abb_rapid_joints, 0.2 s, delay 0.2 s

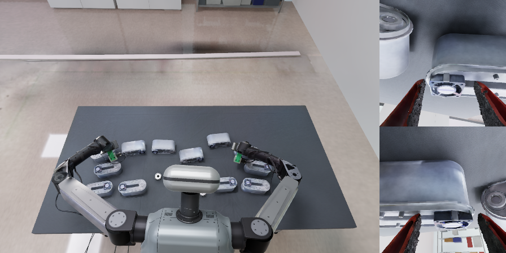R joints 22 137 -81 -48 -72 -96, 563 -310 81, 49 -12 -86, 28 96 2, 57. L joints -24 118 -89 32 62 110, 506 514 84, 35 17 -92, -51 86 -3, 57. Camera -129 7 1303, 57 1 -82, 5 -100 2
T_ROB_R: MoveAbsJ [22.1,136.5,-80.6,-47.6,-71.6,-96.2], vmax, fine, tool0;
T_ROB_R: g_MoveTo 57.4;
T_ROB_L: MoveAbsJ [-23.9,118.0,-88.7,31.5,61.7,109.8], vmax, fine, tool0;
T_ROB_L: g_MoveTo 57.3;

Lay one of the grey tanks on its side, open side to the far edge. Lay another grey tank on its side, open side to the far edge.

T_ROB_R: MoveAbsJ [22.1,136.5,-80.6,-47.6,-71.3,-96.2], vmax, fine, tool0;
T_ROB_R: g_MoveTo 0.0;
T_ROB_L: MoveAbsJ [-23.9,118.0,-88.7,31.5,61.4,109.8], vmax, fine, tool0;
T_ROB_L: g_MoveTo 0.0;
